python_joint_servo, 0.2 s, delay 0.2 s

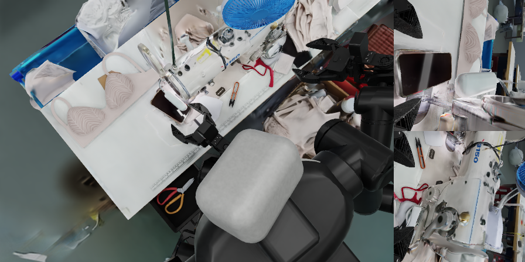R joints 31 -7 -60 -140 -2 43 77, 271 -445 193, 77 29 -57, 36 -93 1, 92. L joints 4 0 -54 -91 15 2 66, 392 -43 37, 91 17 -38, 21 -98 5, 92. Camera 156 56 1075, 14 -11 -99, -61 -79 0
right.servo_j([0.540, -0.114, -1.053, -2.442, -0.027, 0.748, 1.349])
right.gripper.move(0.092)
left.servo_j([0.072, 0.002, -0.941, -1.593, 0.261, 0.035, 1.151])
left.gripper.move(0.092)

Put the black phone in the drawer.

left.servo_j([0.037, 0.005, -0.980, -1.565, 0.287, 0.013, 1.191])
